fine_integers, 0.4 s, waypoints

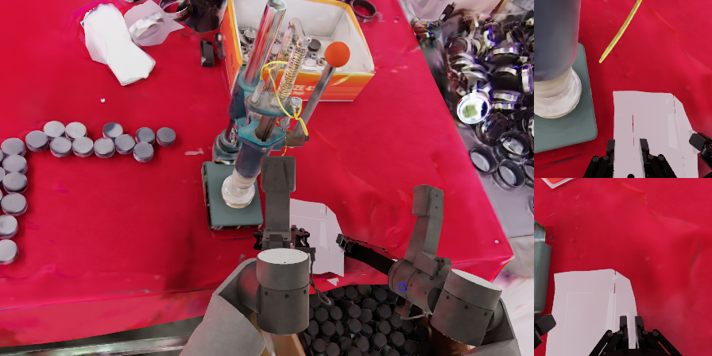R 467 -21 18, 55 44 -71, 23 -90 -37, 9. L 439 98 36, 68 -15 -72, 16 -93 33, 28. Camera 83 243 718, 55 -12 -83, 19 -95 26
46734,-2148,1819,-25574,-1477,-8626,873,43930,9762,3637,26689,3886,10136,2789

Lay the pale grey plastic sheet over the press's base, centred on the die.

46734,-2148,1818,-25567,-1491,-8625,0,44272,10076,2962,26790,4106,10206,2744
